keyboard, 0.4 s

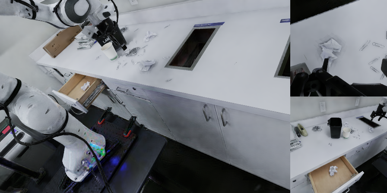R -308 375 798, 4 100 8, -56 -4 83, 88. Camera 548, -31 66 69, 91 42 0

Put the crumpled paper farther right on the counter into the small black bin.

> d36 f35 s7 k2 e7 j2
